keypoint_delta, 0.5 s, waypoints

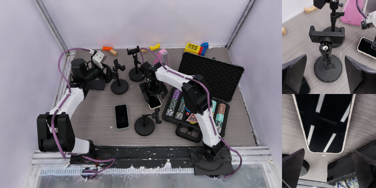R 54 920 491, -3 100 5, 94 1 35, 86. L -187 746 579, 64 27 72, 75 2 -67, 69. Camera 965, -3 87 50, 100 3 0

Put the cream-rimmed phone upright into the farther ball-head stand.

R495509494501500498501499498 L500499501503500497497498503
